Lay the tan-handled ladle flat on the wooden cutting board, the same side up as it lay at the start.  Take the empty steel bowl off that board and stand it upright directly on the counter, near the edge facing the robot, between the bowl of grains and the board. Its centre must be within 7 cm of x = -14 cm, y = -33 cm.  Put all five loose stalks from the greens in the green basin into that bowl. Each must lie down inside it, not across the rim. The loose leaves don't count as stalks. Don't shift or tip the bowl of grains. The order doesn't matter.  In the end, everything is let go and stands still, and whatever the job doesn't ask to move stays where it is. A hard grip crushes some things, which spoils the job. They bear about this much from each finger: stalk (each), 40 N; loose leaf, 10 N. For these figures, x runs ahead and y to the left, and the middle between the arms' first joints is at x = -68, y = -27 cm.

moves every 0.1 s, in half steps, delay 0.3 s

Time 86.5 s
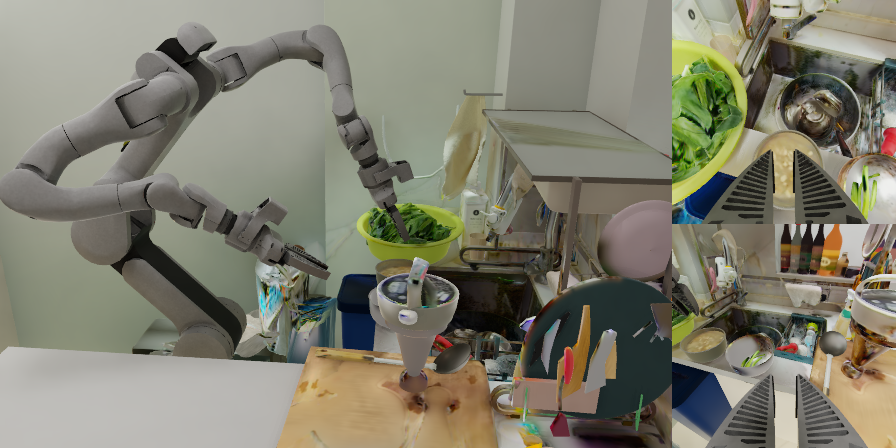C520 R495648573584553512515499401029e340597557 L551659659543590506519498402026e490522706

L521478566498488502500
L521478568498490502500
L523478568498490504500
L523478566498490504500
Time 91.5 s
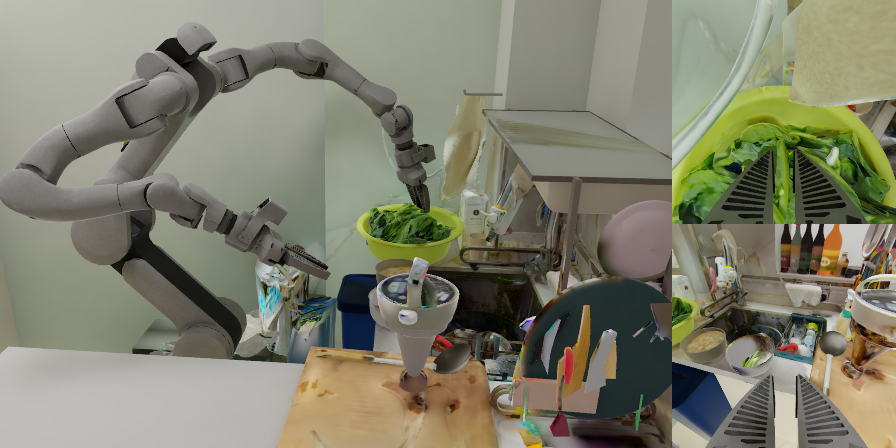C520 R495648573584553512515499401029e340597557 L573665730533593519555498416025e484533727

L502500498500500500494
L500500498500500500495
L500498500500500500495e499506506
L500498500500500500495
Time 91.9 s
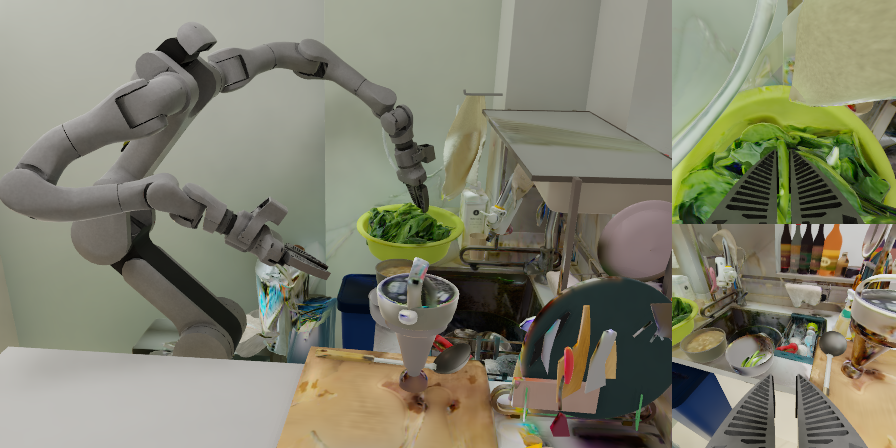C520 R495648573584553512515499401029e340597557 L573665730532593519555498416014e484533727

L496504504500500502505
hold
hold
hold
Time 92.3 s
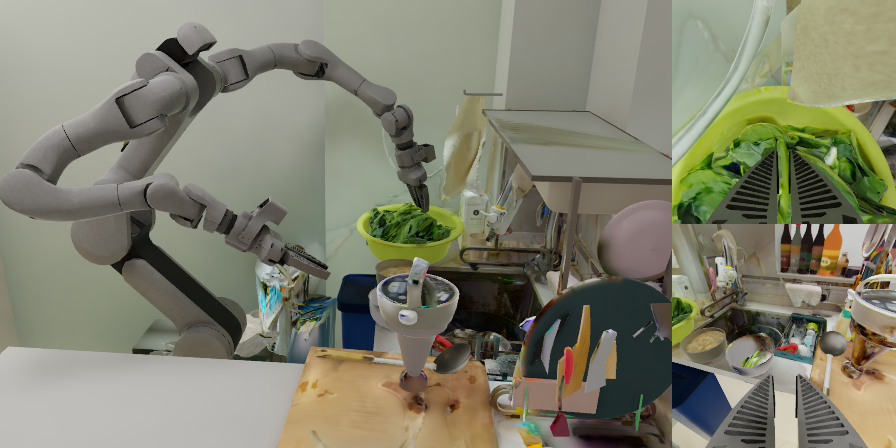C520 R495648573584553512515499401029e340597557 L573664730533593519555498416014e483533728

hold
hold
hold
L505484489
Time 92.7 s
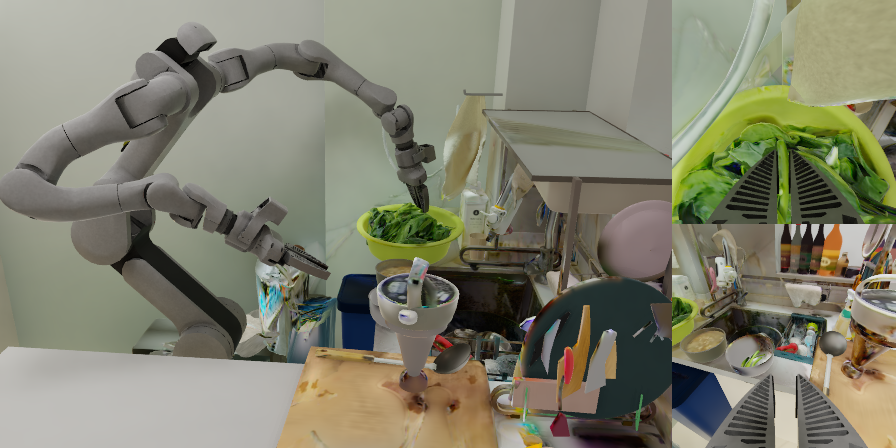C520 R495648573584553512515499401029e340597557 L573665730532593519555498416014e484533727

L510468479
L502452466
L492444463
L487444455500502498500
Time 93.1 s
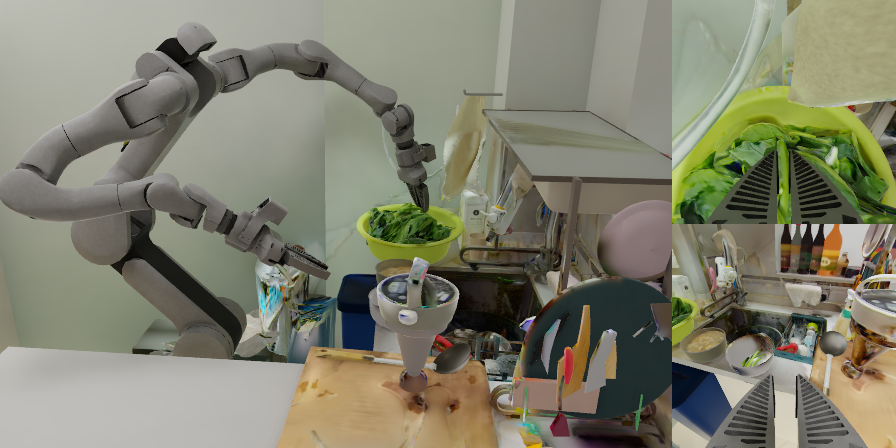C520 R495648573584553512515499401029e340597557 L573663730532593519555499416014e483533728

L483450450500504496500
L480466440500508496500
L477480436500510496500
L477490434500512496500
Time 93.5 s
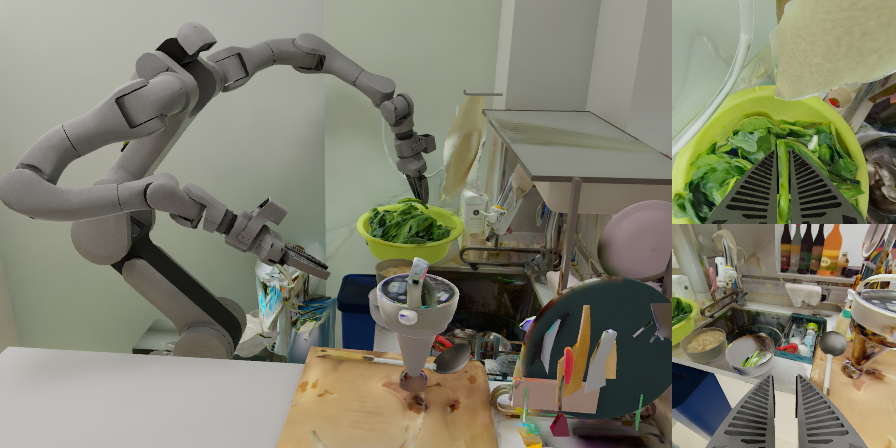C520 R495648573584553512515499401029e340597557 L571654722532593519554499416014e481528729

L477492436502512496500
L479494436502510496500
L481496432502512496500
L482498429502512496500
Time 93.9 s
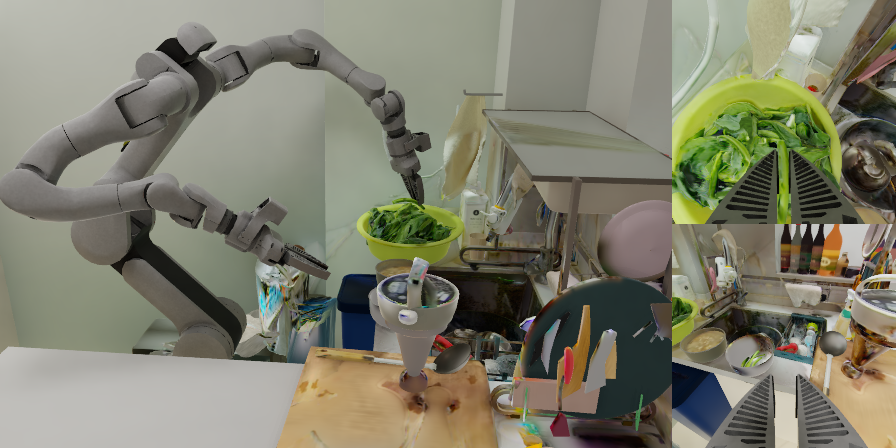C520 R495648573584553512515499401029e340597557 L566651709535592516547498412014e479525730

L484500429500512496500
L486504429500512498500
L486508429502512498500e520488462
L486512427502512498500e523488455
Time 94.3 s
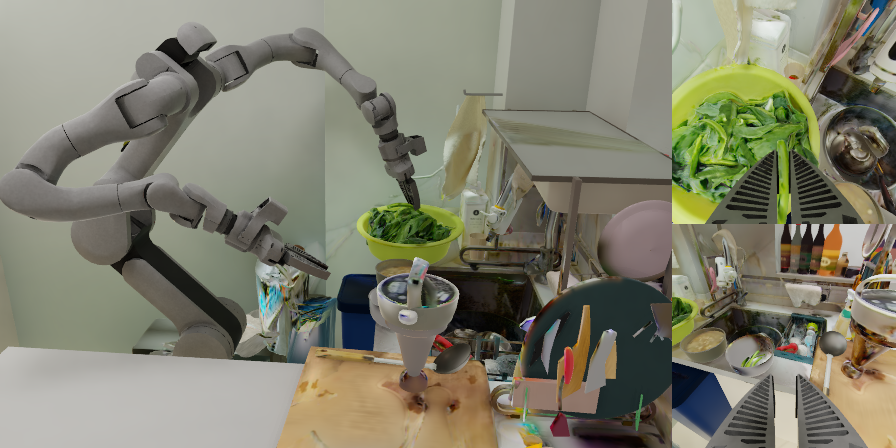C520 R495648573584553512515499401029e340597557 L561650695538591514540497408014e480523728

L490510425500512496500
L492512426500512496500
L488518427500512498500
L490518427502512498500
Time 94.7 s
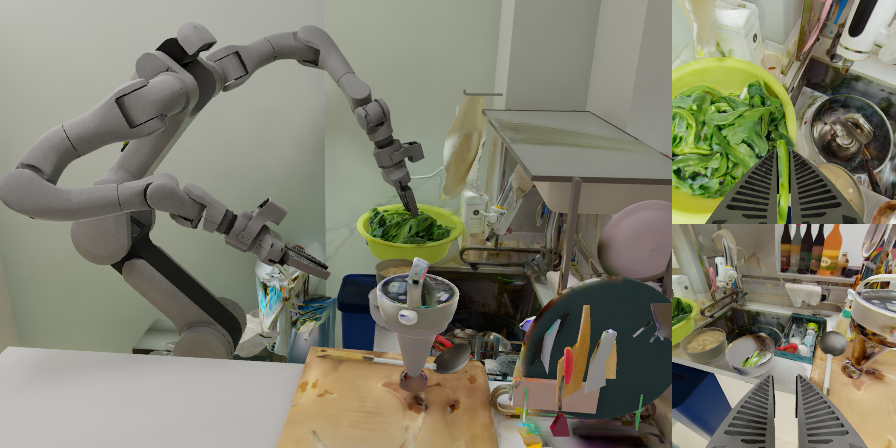C520 R495648573584553512515499401029e340597557 L559652682541591512533497406014e484522722

L490518427502512496500e523502447
L488518427502512496500
L488516427500512498500
L488518427500512498500
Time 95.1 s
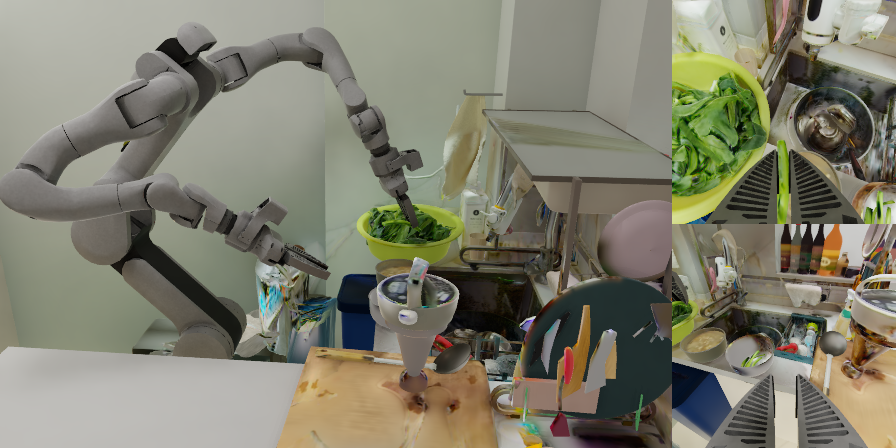C520 R495648573584553512515499401029e340597557 L557655668543590509525497403014e488524714

L490518429500510498500
L490518427500512498500
L490518429502512498500
L490518429502512496500
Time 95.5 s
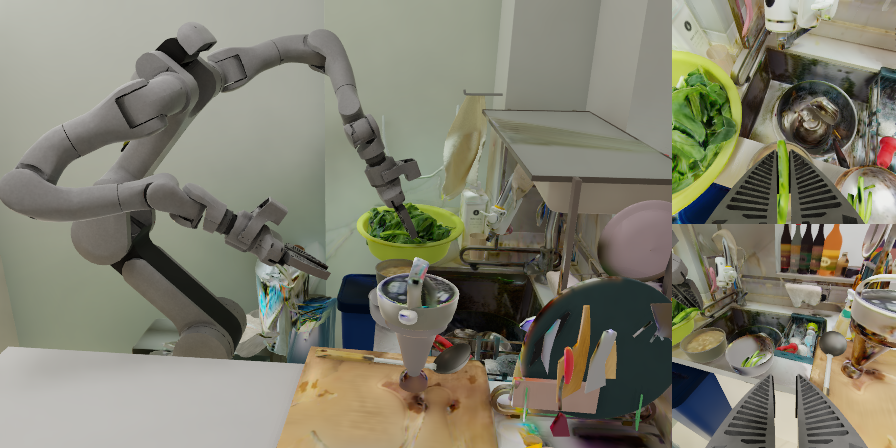C520 R495648573584553512515499401029e340597557 L555658654546589505517497402014e492525704

L490516429502512496500
L490516429500510498500
L492516428500510496500
L491518431502512496500e502512439
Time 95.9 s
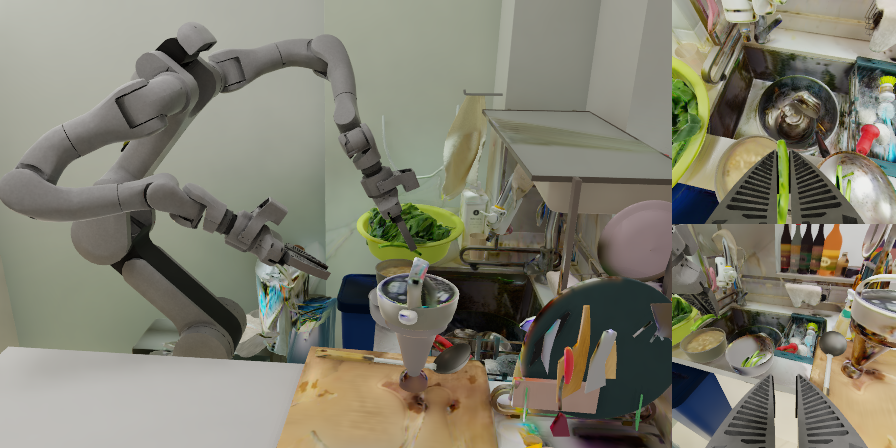C520 R495648573584553512515499401029e340597557 L554662639547588502509497400014e494528694

L488518429502512498500e499512438
L490516427500512498500
L488516425500512498500
L488518427500512498500
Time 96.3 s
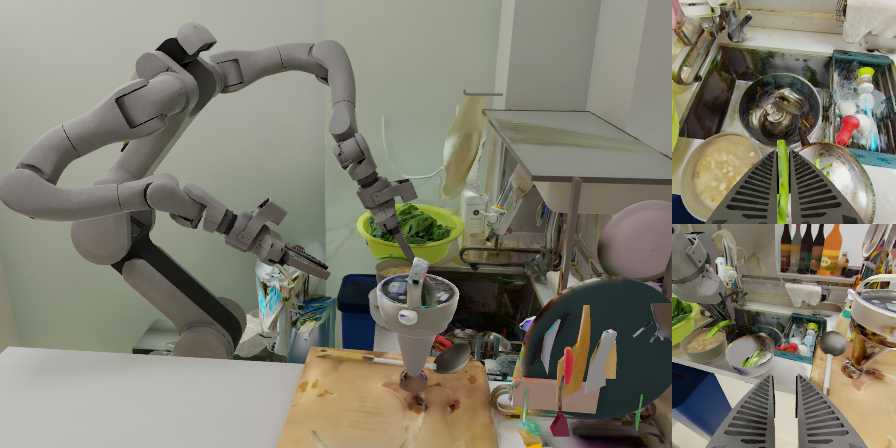C520 R495648573584553512515499401029e340597557 L552665626549587499502498400014e495532684

L488518427500512496500
L489534437502510498500
L490548445500510498500
L490556467500506500500
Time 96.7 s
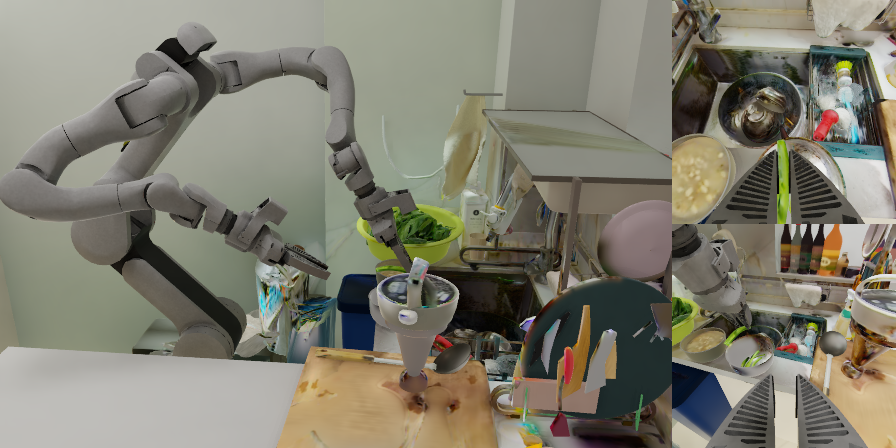C520 R495648573584553512515499401029e340597557 L551668612550586495494498400014e495536674

L493556489
L498548496
L498528496
L498522496
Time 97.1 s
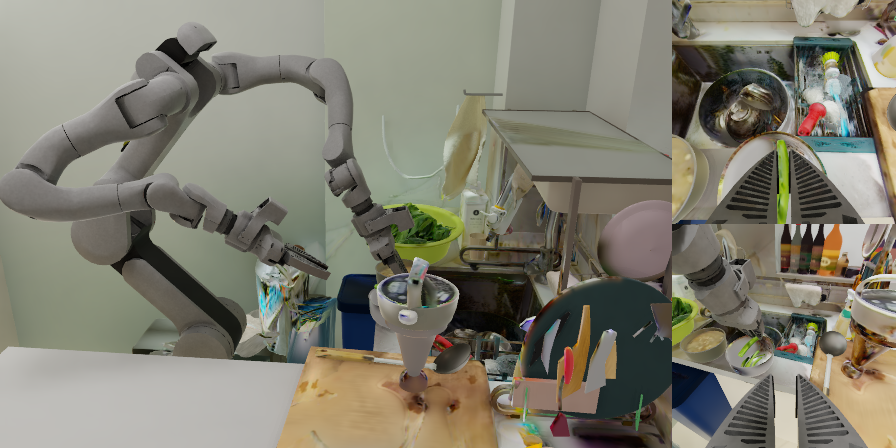C520 R495648573584553512515499401029e340597557 L550677604551586493490498401014e494543666

L500522496
L500522498
L500518498
L500514498
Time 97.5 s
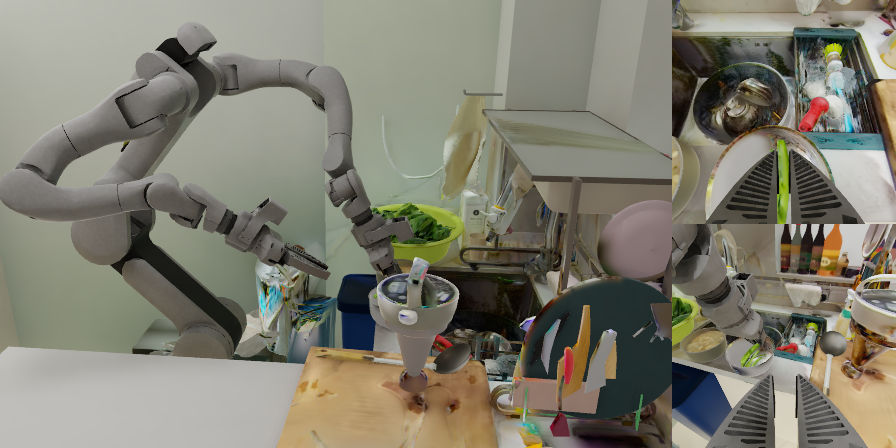C520 R495648573584553512515499401029e340597557 L549683604551586493490498401014e493548664

L502512498
L504510498
L502510498
L502510496
